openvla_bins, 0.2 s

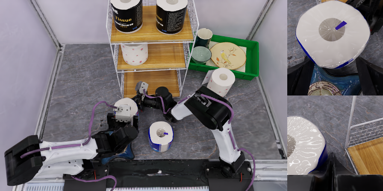R -70 29 1009, -95 -17 26, 28 -82 49, 0. L -82 111 943, 10 -59 80, 99 9 -6, 76. Camera 956, -3 -49 -87

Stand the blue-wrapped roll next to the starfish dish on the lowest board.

143 117 122 130 139 153 0 140 122 121 136 143 155 232
